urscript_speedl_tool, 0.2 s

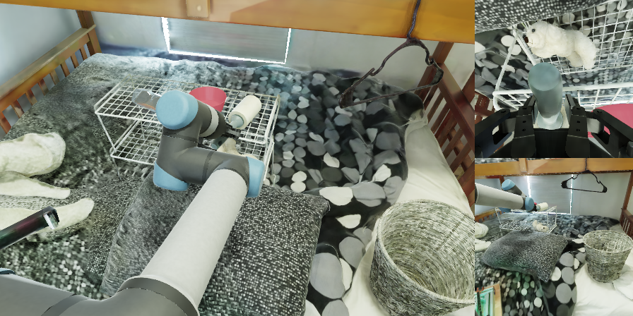R -21 553 659, 33 71 62, -88 0 47, 34. Camera 938, 1 71 71, 100 -1 0

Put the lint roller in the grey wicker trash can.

speedl(in_tool([-0.001, -0.001, -0.004, -0.02, 0.00, -0.02]), a=5)
rq_move(255)
